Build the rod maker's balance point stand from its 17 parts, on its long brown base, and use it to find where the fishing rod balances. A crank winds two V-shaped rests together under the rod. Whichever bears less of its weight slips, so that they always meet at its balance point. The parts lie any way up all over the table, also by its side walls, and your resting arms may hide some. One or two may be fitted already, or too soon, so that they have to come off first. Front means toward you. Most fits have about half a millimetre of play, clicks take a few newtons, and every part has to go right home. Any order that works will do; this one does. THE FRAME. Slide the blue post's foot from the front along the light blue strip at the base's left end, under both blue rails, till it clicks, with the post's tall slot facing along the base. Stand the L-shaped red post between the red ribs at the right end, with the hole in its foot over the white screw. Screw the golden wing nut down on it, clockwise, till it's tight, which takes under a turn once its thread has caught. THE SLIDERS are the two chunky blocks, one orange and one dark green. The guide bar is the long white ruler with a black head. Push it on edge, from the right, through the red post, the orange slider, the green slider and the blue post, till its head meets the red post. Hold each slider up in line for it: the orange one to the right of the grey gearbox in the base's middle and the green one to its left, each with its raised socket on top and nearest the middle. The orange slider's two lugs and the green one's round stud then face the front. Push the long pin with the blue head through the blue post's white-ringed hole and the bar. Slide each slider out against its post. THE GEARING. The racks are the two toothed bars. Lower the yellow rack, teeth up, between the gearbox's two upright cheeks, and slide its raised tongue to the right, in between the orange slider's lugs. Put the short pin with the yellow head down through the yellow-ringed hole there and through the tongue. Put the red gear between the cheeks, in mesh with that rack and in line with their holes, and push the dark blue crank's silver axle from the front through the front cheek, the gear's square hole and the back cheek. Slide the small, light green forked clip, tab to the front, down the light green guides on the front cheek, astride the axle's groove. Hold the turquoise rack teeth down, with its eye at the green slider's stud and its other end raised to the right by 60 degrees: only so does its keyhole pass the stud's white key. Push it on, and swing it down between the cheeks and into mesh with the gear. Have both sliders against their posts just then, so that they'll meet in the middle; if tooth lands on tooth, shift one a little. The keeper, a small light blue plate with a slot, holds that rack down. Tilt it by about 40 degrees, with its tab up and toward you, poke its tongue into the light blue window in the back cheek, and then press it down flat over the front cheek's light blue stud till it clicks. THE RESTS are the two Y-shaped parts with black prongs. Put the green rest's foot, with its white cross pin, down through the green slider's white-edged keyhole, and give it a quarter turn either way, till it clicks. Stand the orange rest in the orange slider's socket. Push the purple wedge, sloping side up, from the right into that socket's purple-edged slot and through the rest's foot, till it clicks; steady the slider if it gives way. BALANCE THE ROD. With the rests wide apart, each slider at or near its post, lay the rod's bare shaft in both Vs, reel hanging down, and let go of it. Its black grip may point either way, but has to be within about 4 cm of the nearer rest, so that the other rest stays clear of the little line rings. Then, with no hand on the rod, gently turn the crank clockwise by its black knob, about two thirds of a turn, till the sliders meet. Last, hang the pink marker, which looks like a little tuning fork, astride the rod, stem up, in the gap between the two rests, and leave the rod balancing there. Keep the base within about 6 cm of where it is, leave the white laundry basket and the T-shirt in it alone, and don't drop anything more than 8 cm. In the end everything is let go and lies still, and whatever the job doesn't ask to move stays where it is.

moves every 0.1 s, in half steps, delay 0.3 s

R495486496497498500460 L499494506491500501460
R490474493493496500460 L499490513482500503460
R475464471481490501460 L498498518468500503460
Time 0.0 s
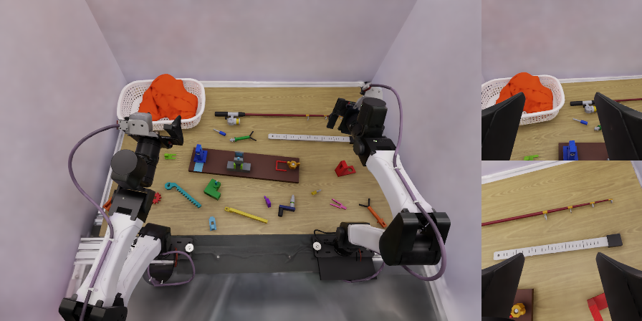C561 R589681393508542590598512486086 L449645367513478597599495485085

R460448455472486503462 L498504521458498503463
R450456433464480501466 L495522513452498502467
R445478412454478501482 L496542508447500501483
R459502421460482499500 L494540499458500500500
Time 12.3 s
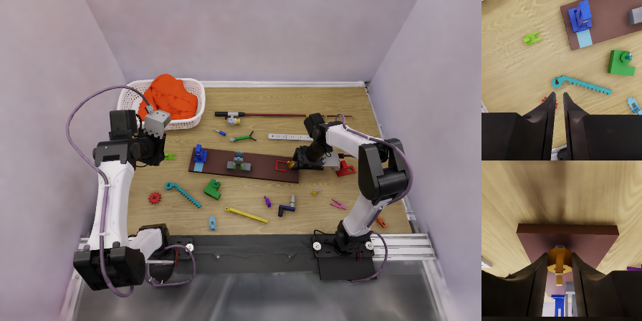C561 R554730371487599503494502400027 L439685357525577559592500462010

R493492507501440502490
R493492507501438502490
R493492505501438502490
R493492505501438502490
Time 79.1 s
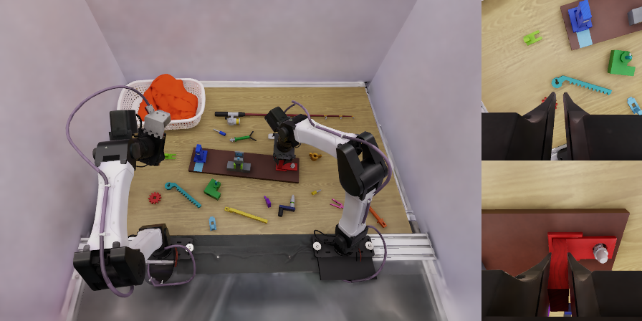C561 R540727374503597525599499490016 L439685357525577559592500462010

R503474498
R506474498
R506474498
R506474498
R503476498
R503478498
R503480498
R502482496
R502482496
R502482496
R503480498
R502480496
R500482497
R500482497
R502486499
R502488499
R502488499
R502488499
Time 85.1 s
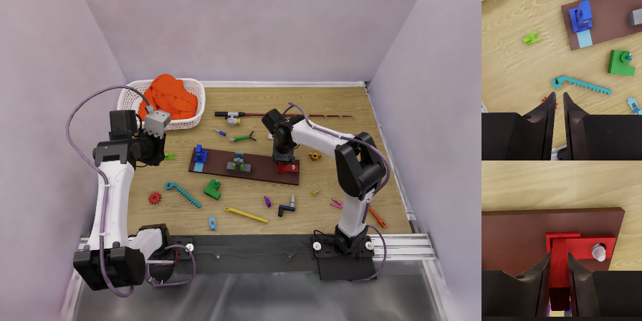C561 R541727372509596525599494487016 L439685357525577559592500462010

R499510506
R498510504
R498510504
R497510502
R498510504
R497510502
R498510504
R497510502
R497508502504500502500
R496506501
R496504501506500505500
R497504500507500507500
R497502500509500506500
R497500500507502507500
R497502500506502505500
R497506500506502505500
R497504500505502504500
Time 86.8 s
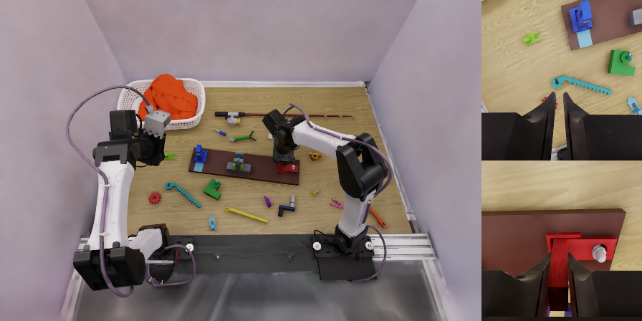C561 R541727372508596527599496487016 L439685357525577559592500462010

R497504500
R497504500
R497504500
R497504500
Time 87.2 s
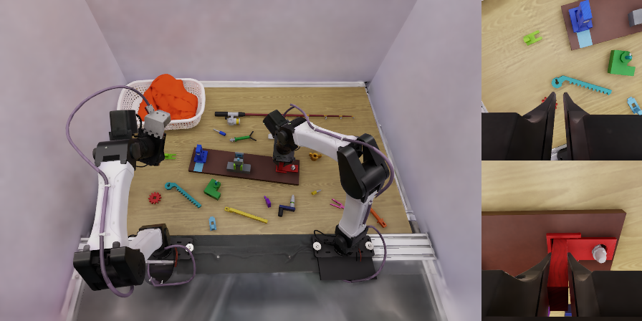C561 R541727372507596528599496488016 L439685357525577559592500462010

R497504500
R497504500
R497504500
R497504500
R497504500
R497504500
R497504500
R497504500
R497502500503502505500
R497500500505502507500
R497498500505502507500
R496496501504500509500
R496496501503500508500
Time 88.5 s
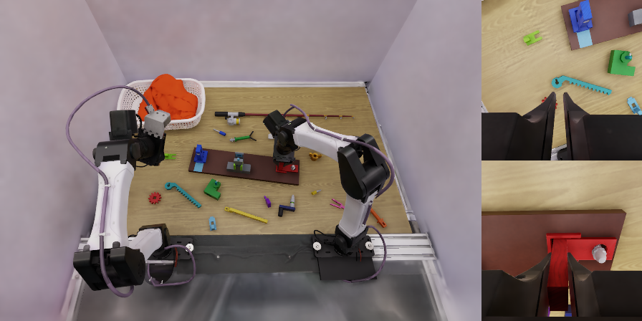C561 R541727372507595529599497488016 L439685357525577559592500462010

R494496499503500508500
R492496499503500508500
R489496498503500508500
R490496500503500508500
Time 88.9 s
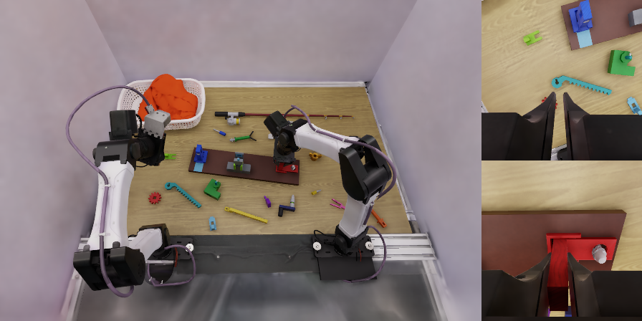C561 R541727372506595530599498488016 L439685357525577559592500462010

R490496500502500506500
R490496500502500506500
R490498500502500506500
R491498501502500506500
R491500501502500506500
R491502501502500506500
R493504500502502506500
R493504500502500506500
R493504500502500506500
R493504500502500506500
R493504500502502506500
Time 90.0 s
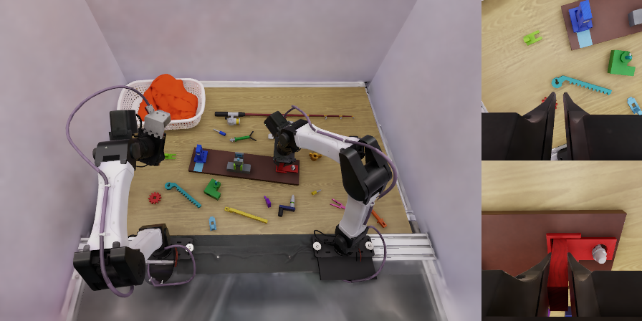C561 R541727372505595531599498488016 L439685357525577559592500462010

R491504501502502506500
R491504501
R491504501
R491504501
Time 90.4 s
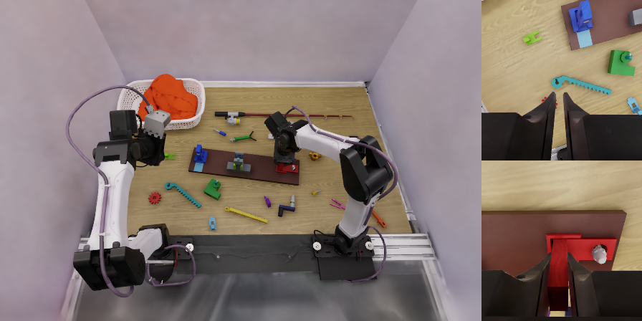C561 R541727372505595531599499488016 L439685357525577559592500462010

R493504500
R491504501
R491504501
R491504501
R491504501
R490502503500500507500
R487502502500500507500
R487500502500500507500
R483498504501500509500
R483498504501500509500
R482496506503500510500
R480496507503500510500
R479494508503500510500
R479494508503500510500
R476492507504500512500
R476494507504500512500
R476494507504500512500
R476494507504500512500
R476494507504500512500
R476494507504500512500
R477494509504500512500
R477494509504500512500
R476494507504500512500
R476494507504500512500
R476494507504500512500
R476494507504500512500
R477494509504500512500
R477494509504500512500
R477494509504500512500
R477494509504500512500
R477494509504500512500
R477494509504500512500
R477494509504500509500
R476494507503500508500
R476494507503500508500
R477494509503500508500
R479494508503500508500
R483494507503500508500
R483494507503500508500
R483494507503500508500
R483494507502500506500
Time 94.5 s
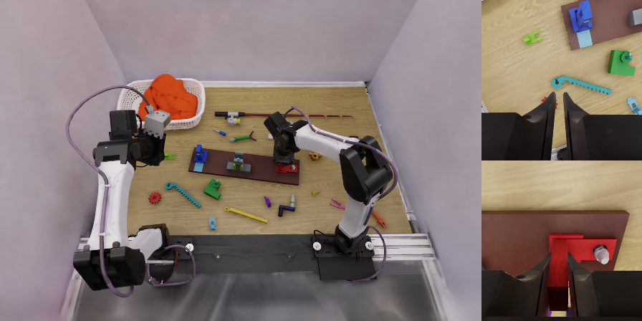C561 R540727372505595532599499488016 L439685357525577559592500462010

R483494507502500506500
R483494507502500506500
R486494508502500506500
R484494509502500506500
R486494508502500506500
R486494508502500506500
R486494508502500506500
R484494509502500506500
R493496505502500503518
R501500502500500500518
R503500498499500498514
R514504482491500494500
R516504481491500494500
R513504481491500494500
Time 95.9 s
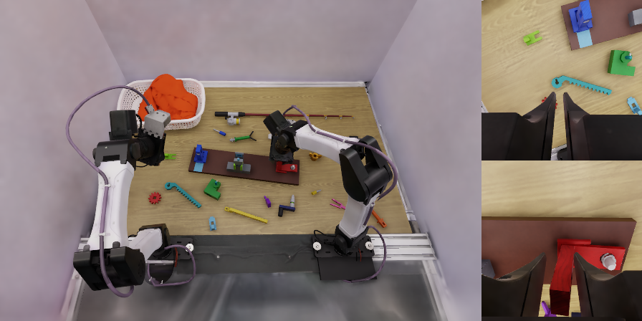C561 R538727375501594535599503488034 L439685357525577559592500462010

R516488481491500494500
R517474483490500493500
R517456483490500493500
R519438482491500494500
R519428482491500494500
R518420480489500495500
R520392483492498496500
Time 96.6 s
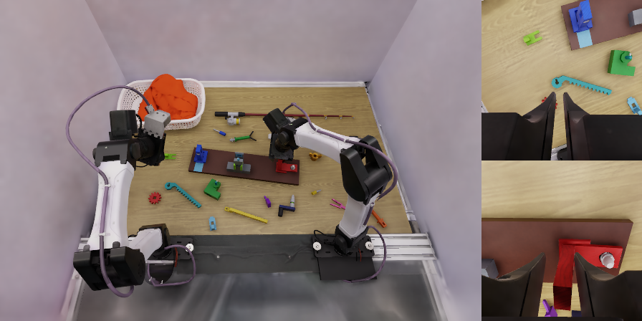C561 R538723377502593536599502488034 L439685357525577559592500462010

R523372484492494496500
R540360469490488493500
R565364446486482483500
R587370429485476479500
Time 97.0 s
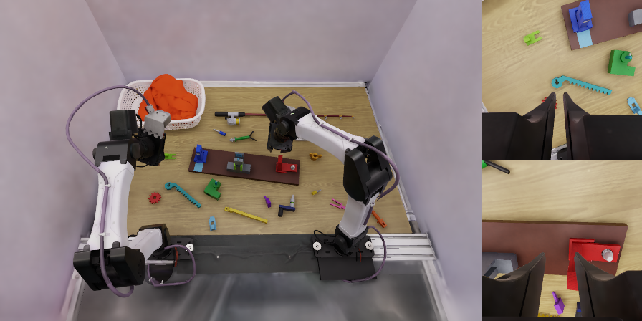C561 R532708384496590543599510489034 L439685357525577559592500462010

R589418422480480475500
R598420420481476474500
R603422417485470469500
R607404419490462468500
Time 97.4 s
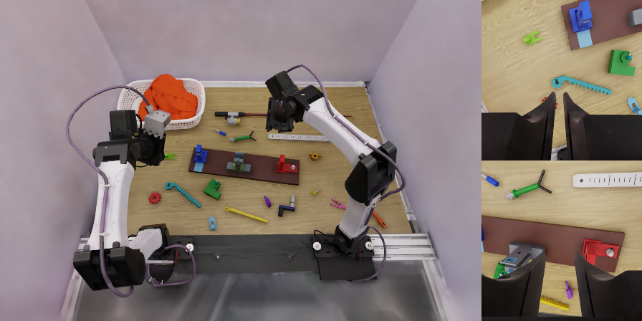C561 R531684387488585552599515499034 L439685357525577559592500462010

R598430420489470471500
R600440416490466468500
R601456414487462465500
R601464421488454459500
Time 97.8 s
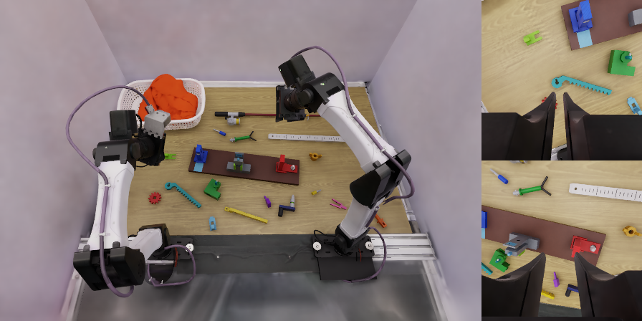C561 R537668386483581557599511513034 L439685357525577559592500462010

R604466426490450458500
R601482428488448455500
R594496433485446452500
R586516441481446450500
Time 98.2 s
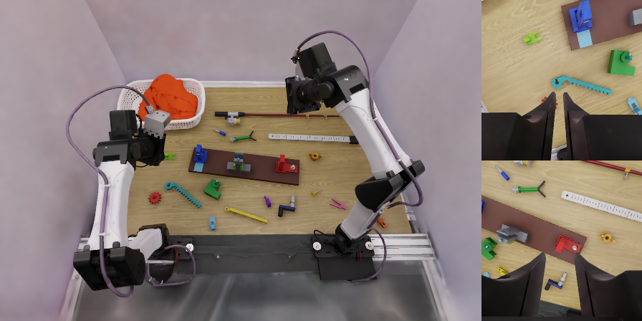C561 R544658383480577560595502530034 L439685357525577559592500462010

R581534448477444447500
R576552455471444449500
R572568463467446450500
R566588472462446451500
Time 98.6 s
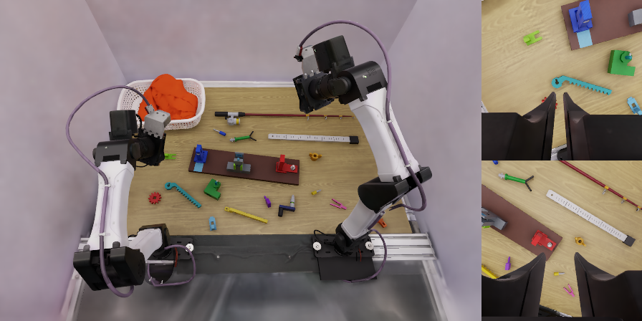C561 R550653383478577560587487548034 L439685357525577559592500462010

R561604479456446453500
R557618477454448456500
R556628475449452460500
R550610467454462466500
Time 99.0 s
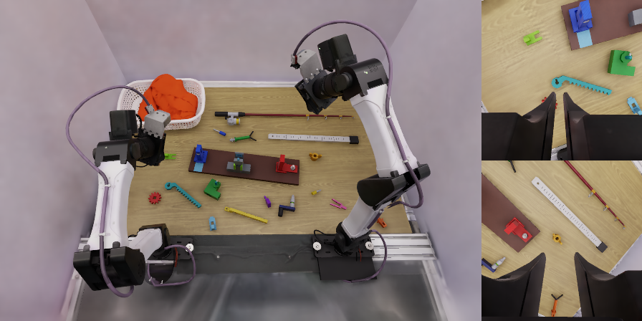C561 R556659387479582554568473568034 L439685357525577559592500462010

R547604466456464473500
R546604465458466476500
R548612464455468478500
R548620461453470479500
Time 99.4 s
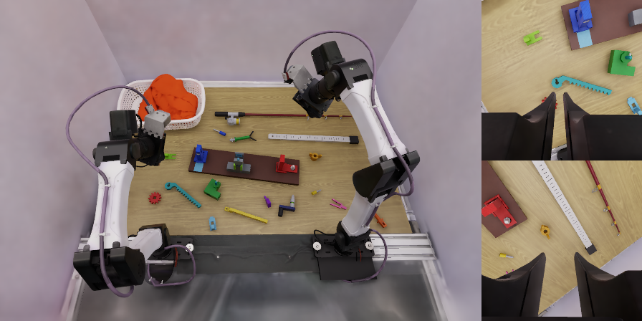C561 R560672391482589541550473582034 L439685357525577559592500462010

R549622458454472481500
R548622451454472484500
R543590447459478487500
R543588443460482489500
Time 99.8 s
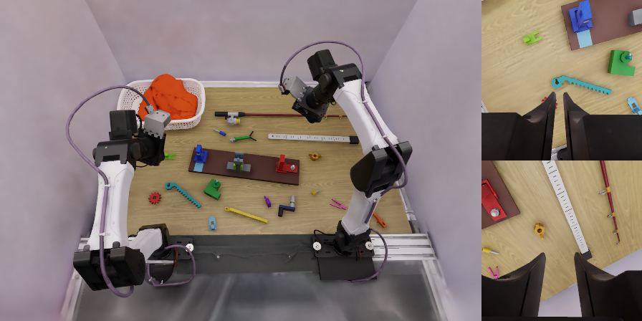C561 R563686394483594530537478590034 L439685357525577559592500462010

R544592437460482489500
R548608429457482489500
R545592429459486490500
R543584430463488492500
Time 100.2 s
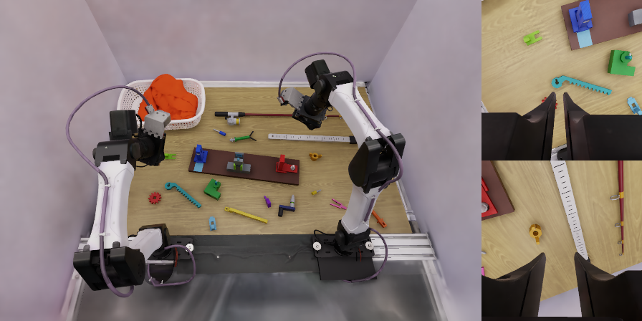C561 R565698396484596524529482594034 L439685357525577559592500462010

R541572427465490493500
R540570422464492494500
R539562421464492494500
R538552422467494494500
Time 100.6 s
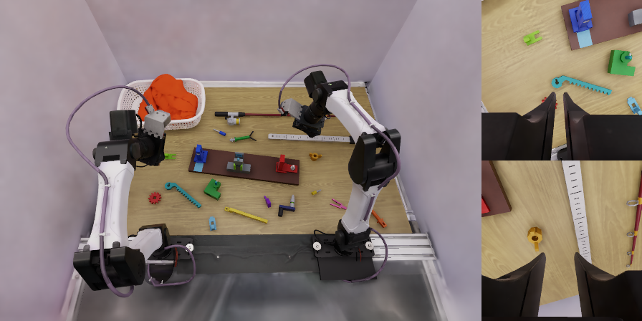C561 R568709395485597518524486596034 L439685357525577559592500462010

R535546421467494494500
R534542420464496494500
R534536420465496496500
R535538418465498496500
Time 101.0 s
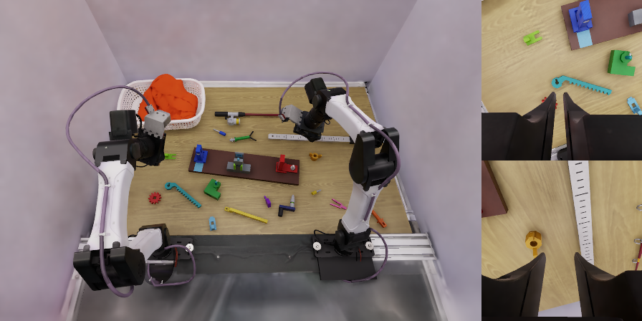C561 R569714395485597517522486597034 L439685357525577559592500462010

R536544413464498494500
R535542411464498494500
R533536415464498494500
R532528418467498494500
